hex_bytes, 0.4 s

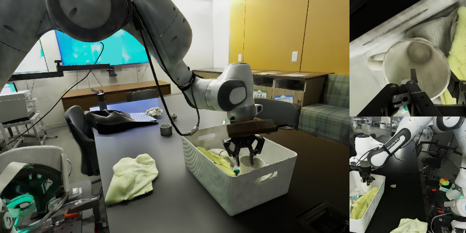R 231 379 609, 11 99 -2, -99 11 11, 42. Camera 517, -2 30 95, 100 6 0

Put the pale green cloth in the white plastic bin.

7D0A474687BD834B4E85E
